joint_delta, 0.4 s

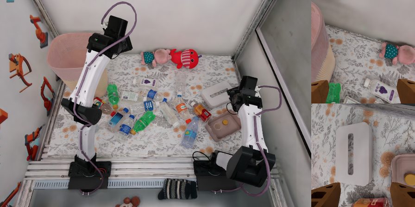R joints -17 67 56 -41 4 53, 300 -410 187, 55 -26 -79, -82 -37 -44, 54. L joints -25 119 148 -74 -25 -33, 482 161 357, 75 11 -66, 26 -96 14, 74. Camera -167 4 958, 49 -2 -87, -1 -100 2

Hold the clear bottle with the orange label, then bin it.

R536402381742545945505 L369518444471471387501
